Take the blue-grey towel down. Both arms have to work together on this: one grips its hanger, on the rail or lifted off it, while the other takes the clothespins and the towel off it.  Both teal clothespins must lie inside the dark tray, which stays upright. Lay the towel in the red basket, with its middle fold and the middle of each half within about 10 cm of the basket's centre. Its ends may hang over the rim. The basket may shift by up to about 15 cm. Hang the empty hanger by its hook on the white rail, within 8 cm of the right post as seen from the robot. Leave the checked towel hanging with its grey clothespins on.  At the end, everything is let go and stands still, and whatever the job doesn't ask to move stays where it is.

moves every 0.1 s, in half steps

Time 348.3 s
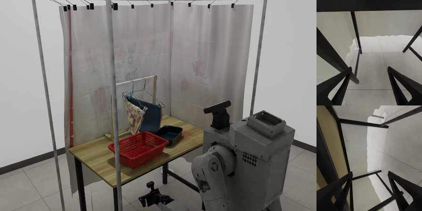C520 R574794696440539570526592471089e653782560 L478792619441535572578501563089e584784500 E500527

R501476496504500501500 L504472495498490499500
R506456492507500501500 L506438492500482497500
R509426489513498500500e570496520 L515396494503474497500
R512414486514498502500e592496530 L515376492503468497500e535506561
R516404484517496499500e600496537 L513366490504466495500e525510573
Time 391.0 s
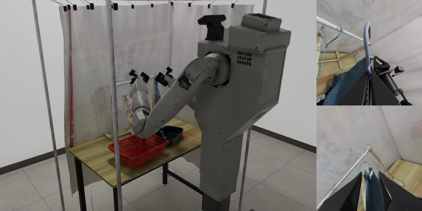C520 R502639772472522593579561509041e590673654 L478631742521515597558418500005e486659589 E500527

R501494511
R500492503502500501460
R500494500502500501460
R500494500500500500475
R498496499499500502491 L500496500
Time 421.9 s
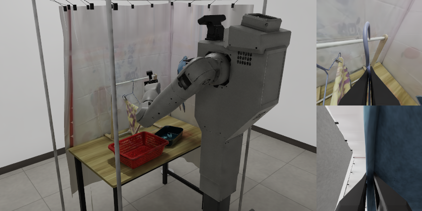C520 R545599742402492521492600504014e634680662 L486649769486524596598487518005e490654609 E500527

R498494499 L526490556500488513496e541492560
R500494500 L518500565498484514496e553488571
R500494500 L513506566497482513496
L520494572498488509496
Re509496502 L511490577499488507496
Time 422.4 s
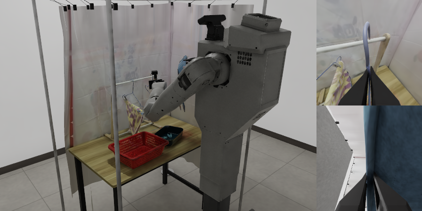C520 R545599742402491520492600505014e633680662 L489652784471524593595499530005e500650625 E500527

Re510496501 L501486564500490506496
L491486560502492504496
L484488565500492503496
Re509496502 L481494547499494502496
Re510496503 L492484540502496501496
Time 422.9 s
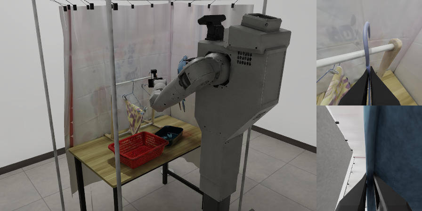C520 R545599742402491520492600504014e633680662 L485653797464524590593501537005e508642639 E500527

L494482542
L495500530
Re510496503 L501502514
Re510496503 L503514505
L502526501
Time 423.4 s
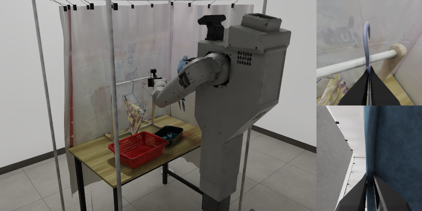C520 R545599742402491520492600504014e633680662 L483654802463522590593501538005e511638644 E500527

L500534500
Re509496502 L507534501e503492505
Re510496503 L510526503e500490506
L503518503
L493498502
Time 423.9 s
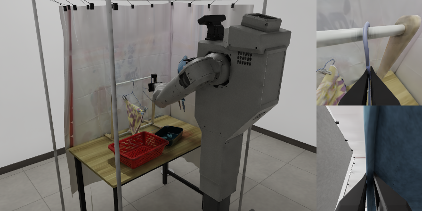C520 R545599742402491520492600504014e633680662 L484663801463523590593501538005e512638644 E500527

Re494498498 L500494503
L502492501500498500540
R500496500 L502492501500498500540
R500496500 L503492503500500500531
R500496500 L505492504501500498510
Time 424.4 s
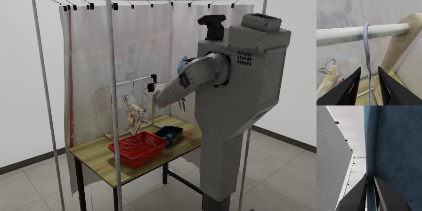C520 R545599742402492520492600504014e633680662 L484663801462523590592501538044e512638644 E500527

R500496500 L503492503
R500496500 L502494501
L500496500
hold
L499496502
hold
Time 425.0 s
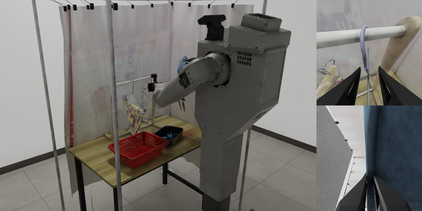C520 R545599742402491520492600504014e632680661 L484663801463523590592501538044e512638644 E500527

L498496499
L507490482
L514488465
Re516494506 L522482446
Re516496506 L515492429
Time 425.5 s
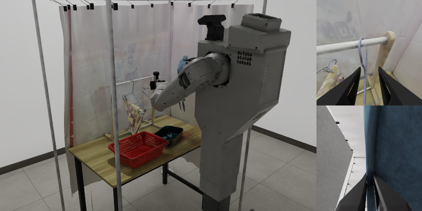C520 R545599742402491520492600504014e633680662 L489657797463522590593500538044e509642639 E500527

L504502443
L497492445502496501500
L495480438503492503500
L505466441506494502500
L489470441506490502500
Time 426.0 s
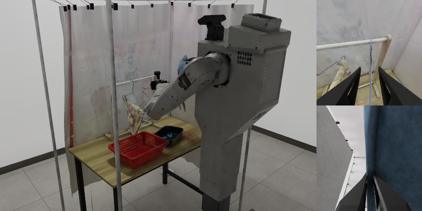C520 R545598742402491520492600505014e634680662 L490651782458518589590500543044e502651625 E500527

L473470438506486502500
L468470436507484504500
R500496500 L478482458506490502500
L482480459506492502500
R500496500 L476470448507488504500
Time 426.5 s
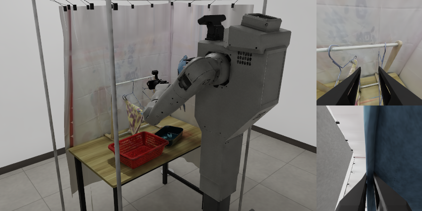C520 R545598742402491520492600505014e634680662 L483645769448513584585499553044e499656617 E500527

R500496500 L476460438509484505500e512528461
L478478458506488502500e520526473
L485492456503490500500
L489488448504492501500
L476472438507488504500e521530460
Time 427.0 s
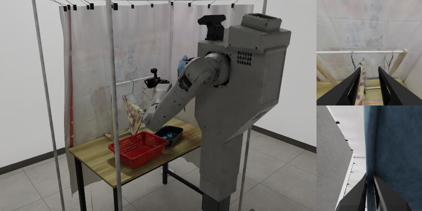C520 R545598742402491520492600505014e634680662 L478637757439505579579497561044e501661609 E500527

L472482456505490504500e530528473
L481494455503492500500
L492494451503494500500
L478478437506488502500e529528462
L472484453503490503500e539526475
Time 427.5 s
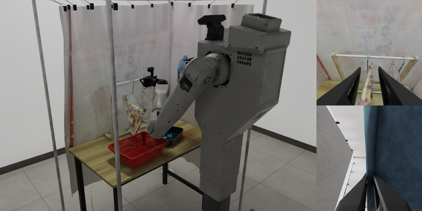C520 R545598742402491520492600505014e634680662 L469631743430499572572496569044e505667601 E500527

L478494455503492500500
L495496454503496500500
L476484438504492501500e535524464
L472488453502492501500e542522478
L475498452500492500500
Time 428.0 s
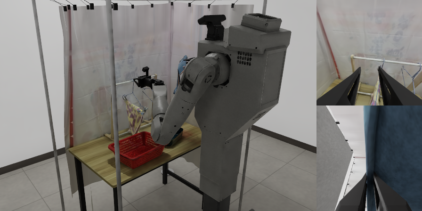C520 R545598742402491520492600505014e634680662 L461628731425496566566494575044e511672595 E500527

L495498456500498500500
L474484438503492503500e533518467
L470492451502492501500e542516481
L477500452501492498500
L494498458501498498500
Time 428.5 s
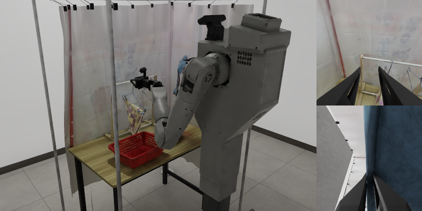C520 R545598742402491520492600505014e634680662 L456626719422494562562493578044e517676589 E500527

L474486438503494503500e527512468
L472490453503494503500e531510482
L477498452503492500500
L489494457503496500500
L472484440502494501500
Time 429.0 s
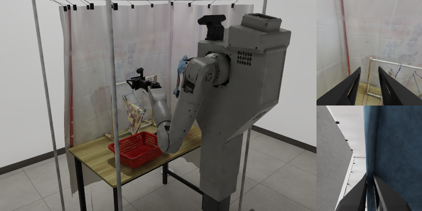C520 R545598742402491520492600505014e634680662 L449623706418491557558491581044e522678583 E500527

L475490455e521506484
L476492454502494501500e529506485
L480494449503492500500
L478490442504494501500
L478490458
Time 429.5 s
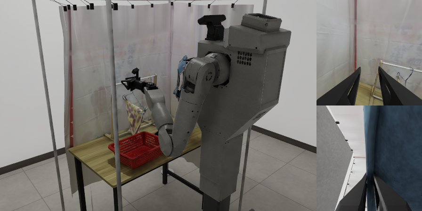C520 R545598742402491520492600505014e634680662 L443621695416489553553490584044e524680578 E500527

L473490454502494501500e513502485
L474488447502494501500e519502484
L470486436504490501500
L484494460
L480492459502494501500
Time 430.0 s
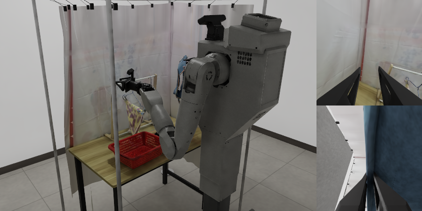C520 R545598742402491520492600505014e634680662 L435619682412487546548489587044e526681573 E500527

L473486446502494501500
L466482435503492503500
L478490455502494501500
L481492460502496501500e509498486
L476488451502494501500e509498484
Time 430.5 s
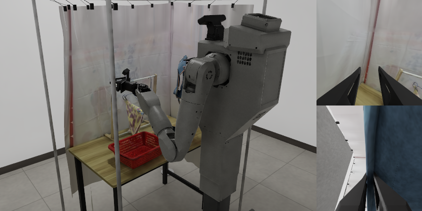C520 R545598742402491520492600505014e634680662 L427615668410485541543488589044e525681568 E500527

L468486436504490501500
L479490459502494501500
L481490460502496501500
L476488454502494501500
L473486448503494503500
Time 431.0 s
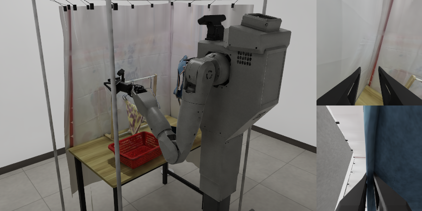C520 R545598742402491520492600505014e634680662 L420613655408483534537485592044e526681564 E500527

L479488459502496501500
L491494477
L491494482502498501500
L491494482
L491494482500498500500
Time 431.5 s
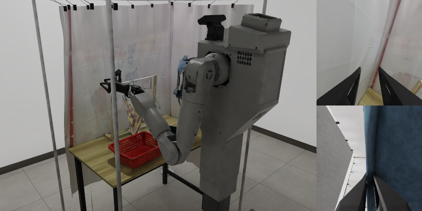C520 R545598742402491520492600505014e634680662 L417611649407481531534484593044e525681561 E500527

L493494484
L495492488502498501500
L495494488
L493496489
L495496488
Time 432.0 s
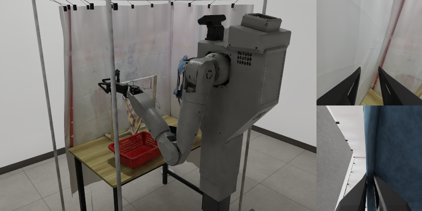C520 R545598742402491520492600505014e634680662 L415611645406481530533484593044e525681560 E500527

L498496493
hold
hold
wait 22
R496498499e490498497
R484504500497502497490e487498497
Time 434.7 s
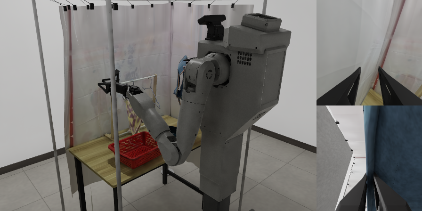C520 R545599742402492520492600504013e633680662 L415611645406481530533484593044e525681559 E500527

R467510499494504495490e487498500
R450516494491504492490e487496502
R438518493491504492490e484494507
R428524489491506489490e484494507
R419530484490508487490e482494509
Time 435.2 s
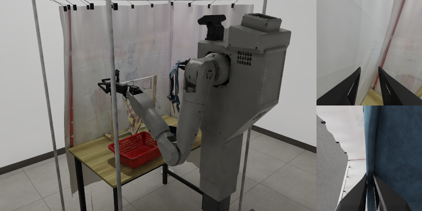C520 R529606739403501524500600495013e630680662 L415611645407481530533484593044e525681559 E500527

R413532476490510487490e479494509
R411536469492512485490e479494509
R410538464494514485490e481492510
R413538458497514485490e481492513
R416536450499514486490e481492513
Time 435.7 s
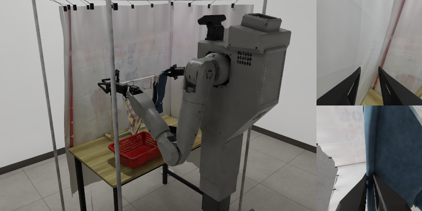C520 R508617729407516533512599488013e626679663 L415611645407481530533484593044e525681559 E500527

R421534444502516486490e481492513
R429532438505518488490e483492511
R437528432508518491490e484492510
R446524431511516493490e487492510
R456520429511516496490e488492511
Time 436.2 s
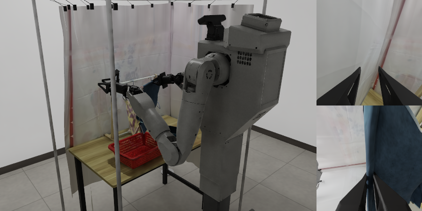C520 R489628711415524547521597489013e622679665 L415611645407481530533484593044e525681559 E500527

R466516429513516498490e488492511
R474512428516514500490e491492511
R480510428514512502490e491492511
R486508433513512506490e494492510
R493504440513510506490e494492510
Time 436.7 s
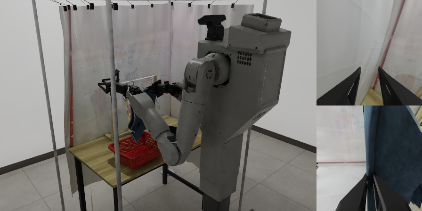C520 R482634688421517559519598497013e619678667 L415611645407481530533484593044e525681559 E500527

R498500446513508506490e497492510
R500498456512506507490e497494510
R501496464510506506490e496494507
R504494477509504505490e496494507
R502494488505502504490e498494506
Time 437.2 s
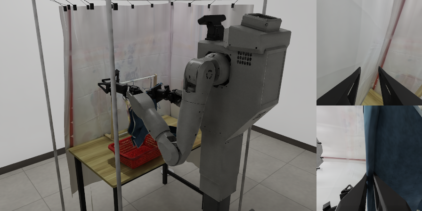C520 R482636677423510563515599503013e619678668 L415611645407481530533484593044e525681559 E500527

R502492501e499496504
R500490506
R502490504
R502490504
R502490504
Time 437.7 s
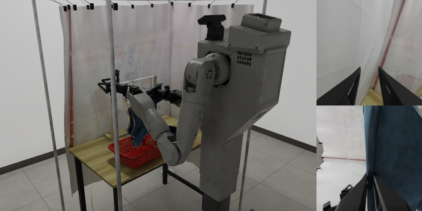C520 R482636677423509563514599504013e619677668 L415611645407481530533484593044e525681559 E500527

R500492503
R500492503
R500494503
R500496500
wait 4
R500522500498502496490
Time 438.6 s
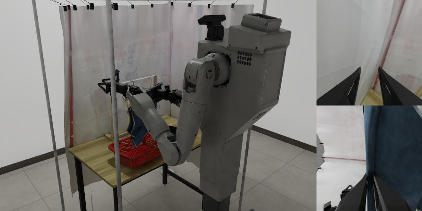C520 R482635677423508564514599504013e619678667 L415611645407481530533484593044e525681559 E500527

R499544502497502495490
R497566500494502492490e523518433
R498580499493500489490e528524411
R499582492491500489490e525522408
R496582483489500488490
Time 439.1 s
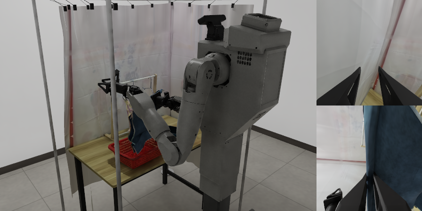C520 R482651678425515565521598501013e624681655 L415611645406481530533484593044e525681559 E500527

R495576490491500489490
R494556500492500494490e509506434
R494560508494502492490e503508424
R487576500489502491490
R482572490488498490490
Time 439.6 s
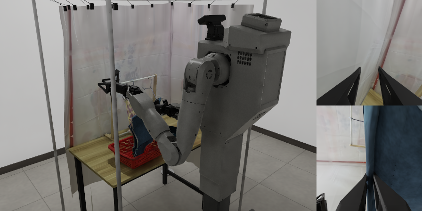C520 R480667680427523565527596497013e624683644 L415611645406481530533484593044e525681559 E500527

R482562509491500489490e486498467
R477552525494502492490e476496469
R477546515492502494490
R476554506489500491490
R474560515489500491490
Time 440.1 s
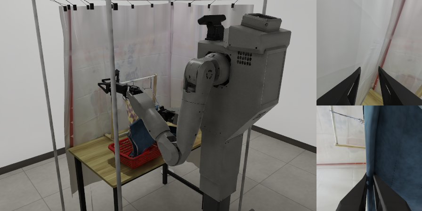C520 R476682685430532564534594491013e620683640 L415611645406481530533484593044e525681559 E500527

R476546516492500494490
R476546519494500492490
R475556518492502491490
R478550513492502491490
R485552506492500491491
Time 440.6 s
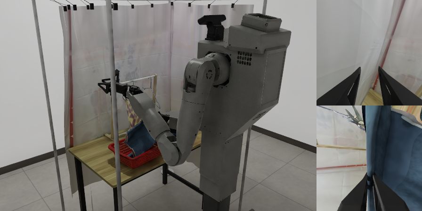C520 R471695690434539564541590486010e615682641 L415611645407481530533484593044e525681559 E500527

R489560501492500488491
R490548499493502489491
R500550487493502489491
R507556480493502489491e500496500
R517560470493502489491e508498496
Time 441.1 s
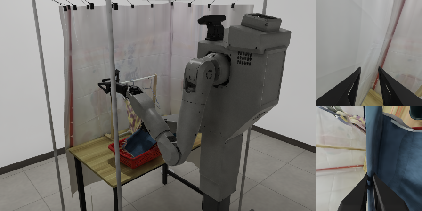C520 R470708689439547563548586482010e612682640 L415611645407481530533484593044e525681559 E500527

R527562462492500488491
R534554466492502488491
R538556461492502488491
R523536470495500493491e517500496 Le500498503
R519532471494500495491
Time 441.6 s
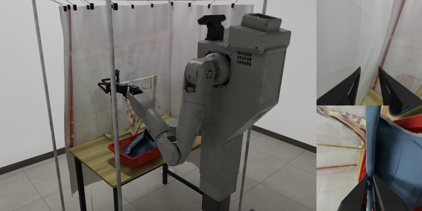C520 R476718682443553563553582479010e615682638 L415611645407481530533484593044e525681559 E500527

R519530477494500495491
R513520482495500496491
R507514488
R505508488497500497527
R503504490497500497527
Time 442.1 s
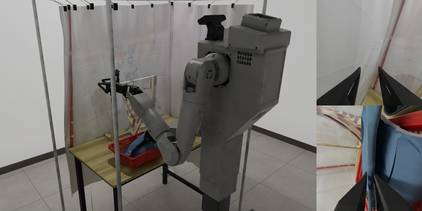C520 R478721681444554562554581478024e616682638 L415611645407481530533484593044e525681559 E500527

R503506490497498497520
R502504494
R501502496
R501502496
hold
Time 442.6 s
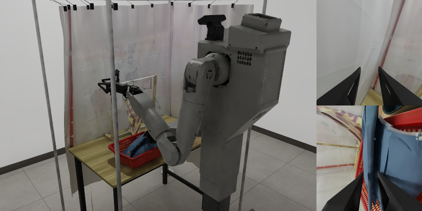C520 R478721680444555562555581478035e617682638 L415611645407481530533484593044e525681559 E500527

hold
hold
R509484492500498500500
R520472483500496500500
R517478489e525500511 Le499496502
R524470487502494501500
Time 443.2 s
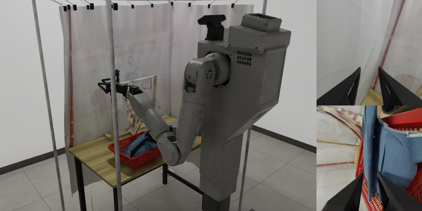C520 R481719676443557559556580478035e621683639 L415611645407481530533484593044e525681559 E500527

R535452480502490501500
R537424490505486504500
R535418498506486505500
R526410519509486508500e544496519
R518402531509486511500e536494522
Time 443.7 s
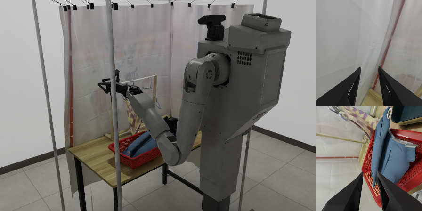C520 R488701675433552553555583487035e632683644 L415611645407481530533484593044e525681559 E500527

R515402531508486509506
R517404530508486509506
R511416530508488509500
R508424531508492509500
R504456517505496504500
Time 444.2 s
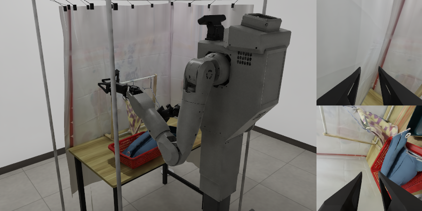C520 R491682681425545549550587497041e638682652 L415611645407481530533484593044e525681559 E500527

R501482508e500498497
R499494502e498498490
R497494500
R497494500
R497492500
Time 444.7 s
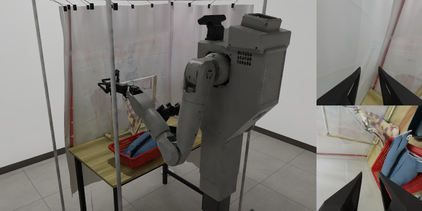C520 R491681681425545548550587498041e638682652 L415611645407481530533484593044e525681559 E500527

R499494502
R499494502
R500496500
R500496500
hold
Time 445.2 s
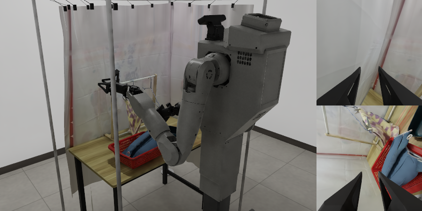C520 R491681681425544548550587498041e638682652 L415611645407481530533484593044e525681559 E500527

R500496500
hold
hold
hold
hold
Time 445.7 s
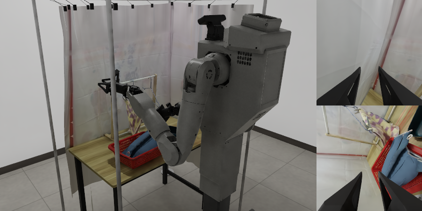C520 R491681681425544548550587498041e638682652 L415611645407481530533484593044e525681559 E500527

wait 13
R500496500
done
